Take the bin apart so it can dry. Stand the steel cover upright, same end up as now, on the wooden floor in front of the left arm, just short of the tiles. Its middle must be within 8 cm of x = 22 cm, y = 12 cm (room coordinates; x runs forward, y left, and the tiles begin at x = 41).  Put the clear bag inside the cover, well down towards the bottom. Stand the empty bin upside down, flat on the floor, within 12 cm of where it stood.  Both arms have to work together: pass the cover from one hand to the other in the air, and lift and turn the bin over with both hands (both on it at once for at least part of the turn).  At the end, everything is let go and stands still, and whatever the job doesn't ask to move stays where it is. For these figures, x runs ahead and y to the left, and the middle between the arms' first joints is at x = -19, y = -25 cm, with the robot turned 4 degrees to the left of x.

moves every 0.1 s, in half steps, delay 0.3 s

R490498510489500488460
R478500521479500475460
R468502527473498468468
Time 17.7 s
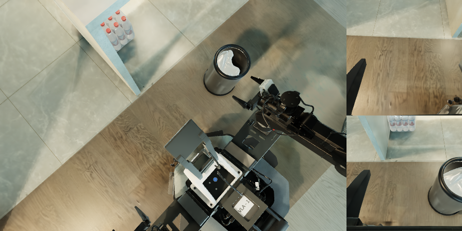C581 R564698310430536561568507573101 L453703187434542562569501573101

R467508532473498468487
R462518533473498468500
R459526533471498469500
R461536537471502469500
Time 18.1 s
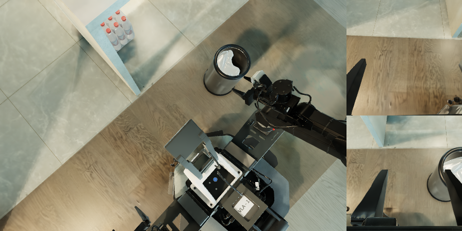C581 R558699315438557554569506572056 L453703187434542562569501573101

R462542541473504471500
R476548547475510471500
R487550551477514472500
R500552552478518477500
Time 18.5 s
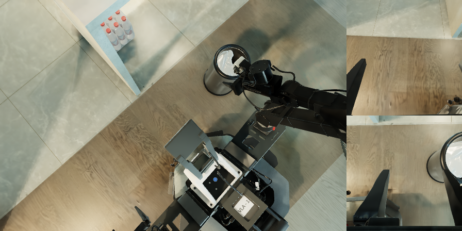C581 R550705323452577541570506571056 L453703187434542562569501573101

R507552554479520481500
R517552553481524482500
R523550550481524482500
R528550547482524484500
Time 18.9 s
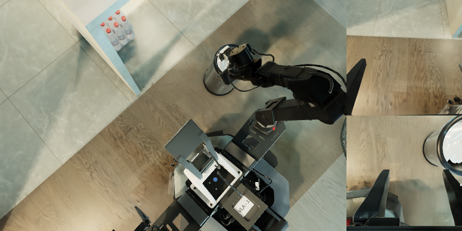C581 R549714333469589533578504562056 L453703187434542562569501573101

R533548549483524488500
R538546543485524490500
R544546544485526490500
R547544538485526493500
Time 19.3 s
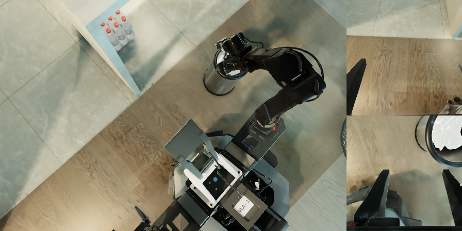C581 R553724343483595526587503549056 L453703187434542562569501573101

R550544538486526491500
R554542534487526493500
R556540533487526495500
R560536529487528495500
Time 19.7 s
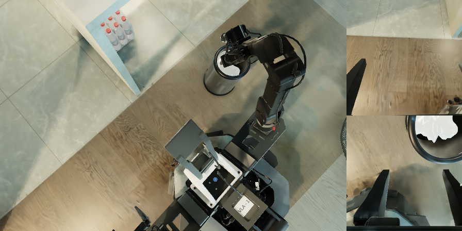C581 R562733351492598519594501533056 L453703187434542562569501573101

R562536527489528497500
R563536523489526497500
R565534519489526497500
R566532517490528498500
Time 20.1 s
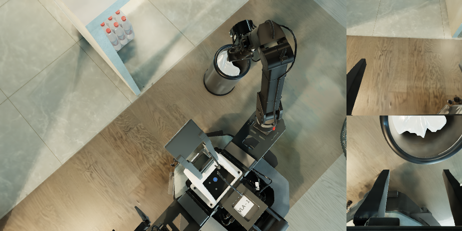C581 R572740357498599512599500516056 L453703187434542562569501573101

R569530515492528500500
R544518505494518500500
R538516502494516500500
R538516505496516501500
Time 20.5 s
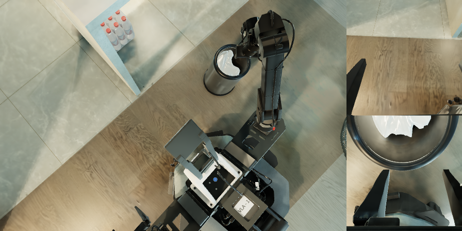C581 R585747361501600506600500498056 L453703187434542562569501573101

R545518504496518501500
R528510501496510501500
R523506501497508500500
R523506501499508501500
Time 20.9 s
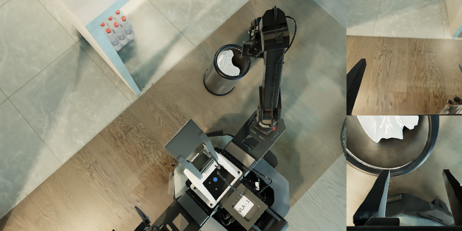C581 R592750362501600503599500487056 L453703187434542562569501573101

R524508499499510501500
R521506499497508500500
R517506500499506501500
R516504502499506501500
